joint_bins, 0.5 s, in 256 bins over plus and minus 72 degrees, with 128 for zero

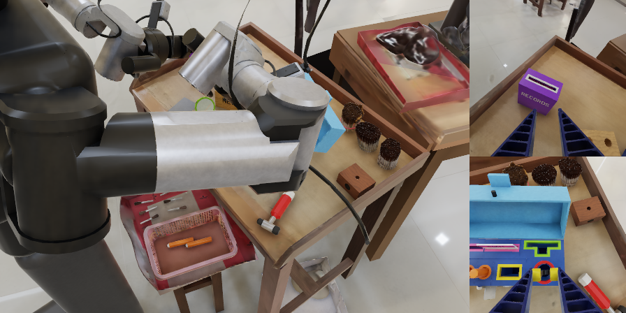R joints -79 -39 78 -103 -39 89 16, 466 -116 158, 59 -22 -78, -33 -94 2, 31. L joints -51 58 -76 -121 -3 91 -38, 456 261 160, 80 33 -50, 50 -83 26, 29. Camera -23 -537 853, 39 48 -79, 78 -63 0

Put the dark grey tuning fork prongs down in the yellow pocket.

122 124 122 122 119 134 126 0 131 129 167 117 183 106 119 70
